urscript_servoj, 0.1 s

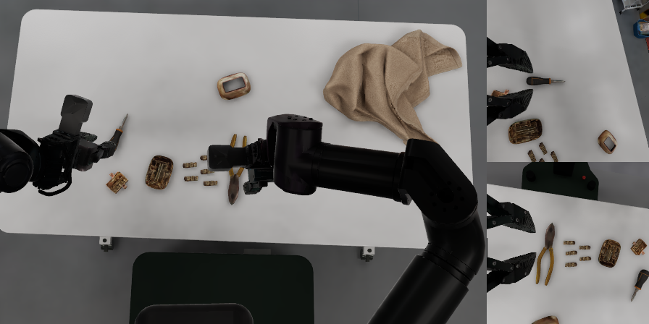R joints -103 -36 118 -113 -60 48 24, 388 -69 95, -2 25 -97, 100 8 0, 39. L joints -86 69 -98 -109 109 47 31, 462 274 99, 38 -13 -91, -34 -94 0, 32. Camera 180 -61 1291, 20 0 -98, 2 -100 0
servoj([-1.7934, -0.6265, 2.0533, -1.9685, -1.0476, 0.8396, 0.4275]) # right
rq_move(149) # right
servoj([-1.4984, 1.2014, -1.7106, -1.8953, 1.8957, 0.8137, 0.5411]) # left
rq_move(168) # left

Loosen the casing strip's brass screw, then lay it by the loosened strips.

servoj([-1.8000, -0.6293, 2.0503, -1.9721, -1.0459, 0.8362, 0.4315]) # right
rq_move(147) # right
servoj([-1.5026, 1.2077, -1.7078, -1.9040, 1.8996, 0.8165, 0.5435]) # left
rq_move(166) # left
